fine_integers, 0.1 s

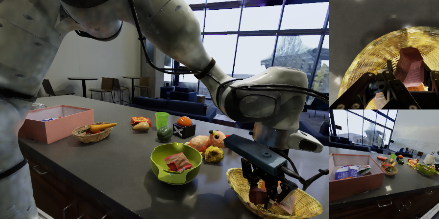R 323 -543 54, 1 -1 -100, 69 72 0, 43. Camera -127 -444 382, 89 39 -23, 41 -91 4
32307,-54312,5351,11664,29027,-122,4338

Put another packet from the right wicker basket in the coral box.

31667,-53780,12709,11762,29169,-84,4260
